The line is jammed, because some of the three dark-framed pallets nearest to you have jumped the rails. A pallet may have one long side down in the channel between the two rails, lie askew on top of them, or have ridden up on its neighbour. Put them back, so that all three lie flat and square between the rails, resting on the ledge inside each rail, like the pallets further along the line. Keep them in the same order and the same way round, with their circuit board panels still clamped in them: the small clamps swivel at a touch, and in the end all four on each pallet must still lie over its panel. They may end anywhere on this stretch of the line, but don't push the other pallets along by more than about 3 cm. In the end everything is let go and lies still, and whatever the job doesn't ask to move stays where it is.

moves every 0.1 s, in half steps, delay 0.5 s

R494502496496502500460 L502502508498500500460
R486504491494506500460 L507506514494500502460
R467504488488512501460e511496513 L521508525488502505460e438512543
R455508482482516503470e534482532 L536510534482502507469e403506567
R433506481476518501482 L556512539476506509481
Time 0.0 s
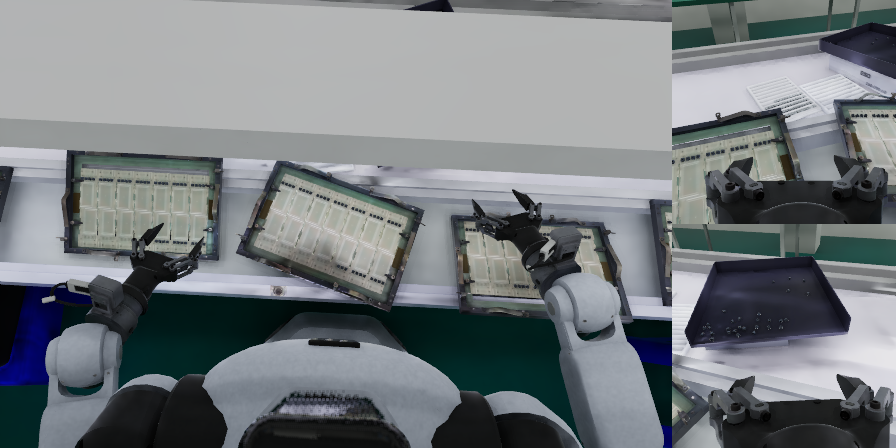C574 R585714328480556580597501524090e615671179 L426712308526555579595500469090e416668158

R423512480470524501492 L568514543472506509491
R405510475468524500500e535534638 L574528530465508514500e292366747
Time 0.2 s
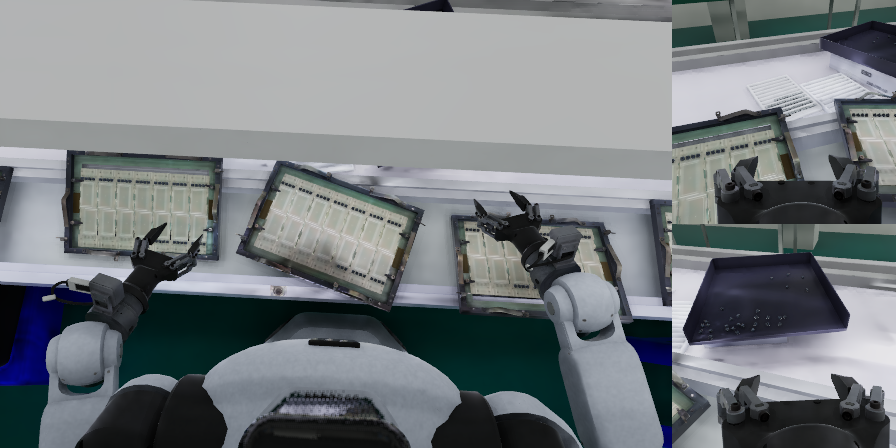C574 R585715327483558579598501521060e615671179 L426713309525557578595500469060e413669160

R394512471466526500500e490584655 L576530528463508516500e352380778
R384510456466526502500e448616663 L570526531465508518500e410390785
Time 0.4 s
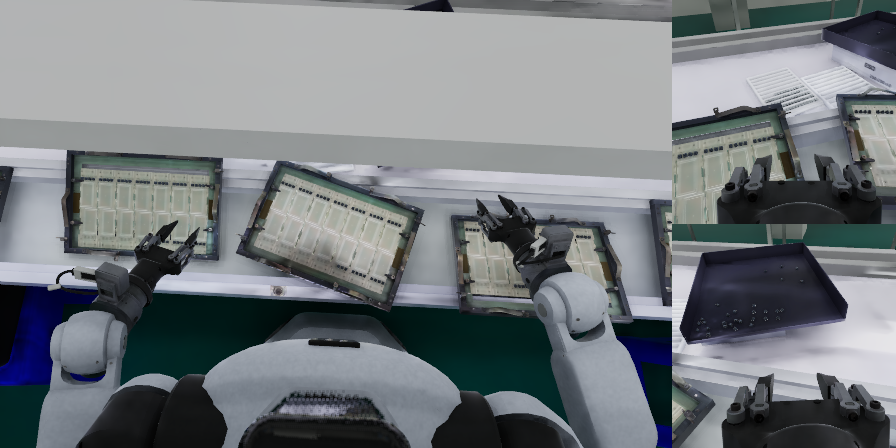C574 R581716325488564576599503513038e618670182 L428714312523563574595500470038e403667167

R369510442464528502500e521488751 L558522531467506520500e472464738
R372508424464526502500e568330827 L552522531465504520500e503478722
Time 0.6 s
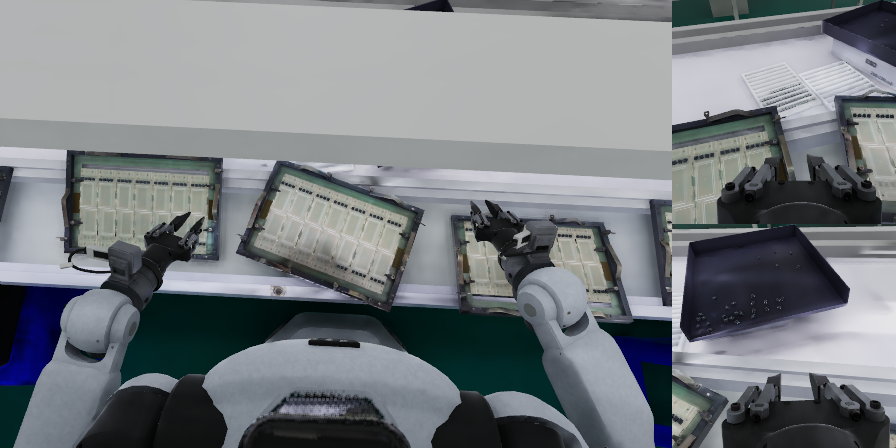C574 R576718323494571570600505503031e622671191 L434714317523568569595499470030e384660182

R407518395458530494500e548244854 L552524531461504522500e522470733
R454526374455534488500e512232812 L542522532461504526500e531454727
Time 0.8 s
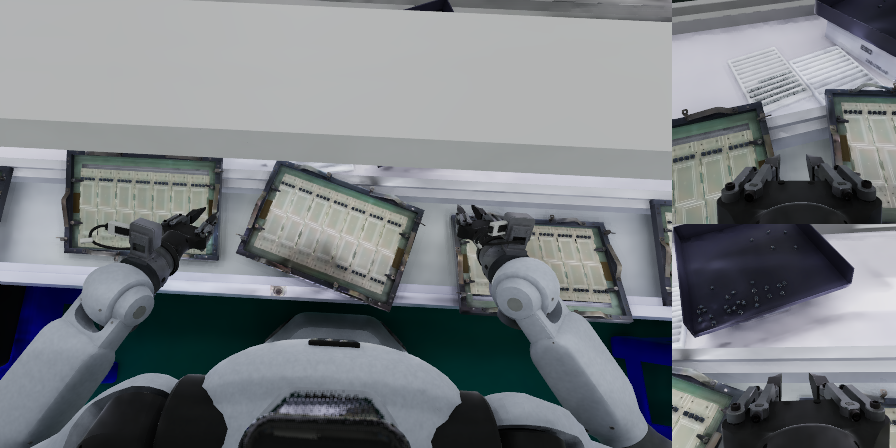C574 R569719321501578563600505493031e622676203 L442717320522577560595497468030e370651205

R497530364457538480500e483246763 L536518532463506528500e539448716
R540526384467536474500e478284691 L519512529471506527500e535440680
